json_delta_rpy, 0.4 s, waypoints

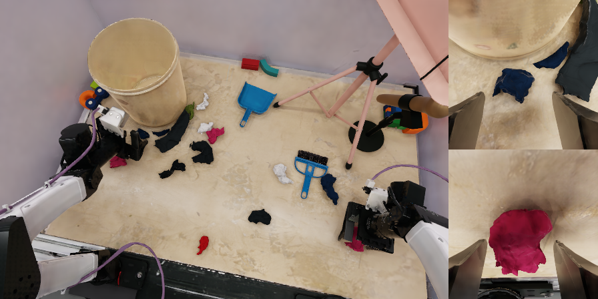R 199 -356 22, -1 0 -100, -11 -99 0, 72. L 375 343 55, 83 -21 -51, -24 -97 1, 73. Camera 147 10 755, 32 6 -94, 19 -98 0

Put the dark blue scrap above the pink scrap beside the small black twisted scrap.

{"right": {"position": {"x": 0.0, "y": 0.3, "z": 0.1}, "rotation": {"roll": -0.1, "pitch": 0.0, "yaw": -0.1}}, "left": {"position": {"x": 8.5, "y": 5.4, "z": -34.0}, "rotation": {"roll": 0.5, "pitch": 0.6, "yaw": 3.7}}}
